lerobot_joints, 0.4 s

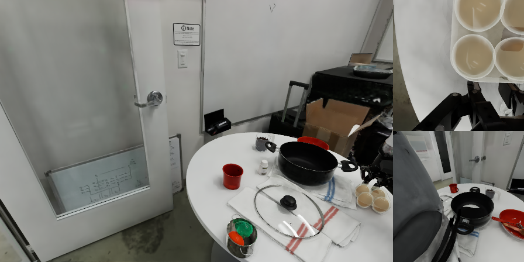R joints -38 56 2 -129 -18 189 40, 389 -233 37, 8 4 -100, 87 48 9, 27. Camera 329 717 612, 72 -52 -46, -58 -81 1
{"j1.pos": -38.3, "j2.pos": 56.2, "j3.pos": 1.9, "j4.pos": -129.4, "j5.pos": -18.0, "j6.pos": 188.6, "j7.pos": 40.3, "grip.pos": 32}

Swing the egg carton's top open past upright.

{"j1.pos": -28.9, "j2.pos": 54.0, "j3.pos": -2.1, "j4.pos": -133.3, "j5.pos": -12.8, "j6.pos": 188.0, "j7.pos": 45.7, "grip.pos": 32}
